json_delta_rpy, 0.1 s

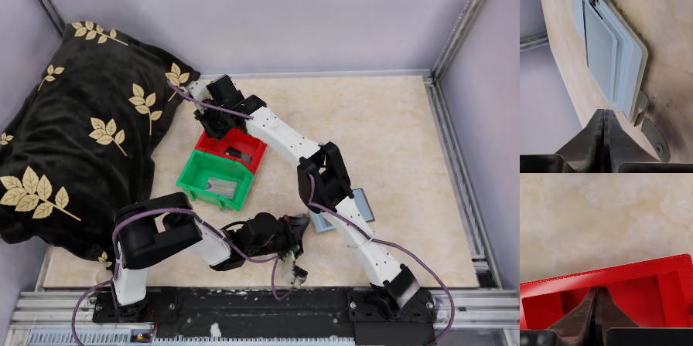R 469 152 85, 34 66 -67, 86 -51 -7, 0. L 202 -116 47, 27 -86 -42, -13 40 -91, 0. Camera -161 -34 953, 49 4 -87, 0 -100 -4

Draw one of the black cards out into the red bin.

{}
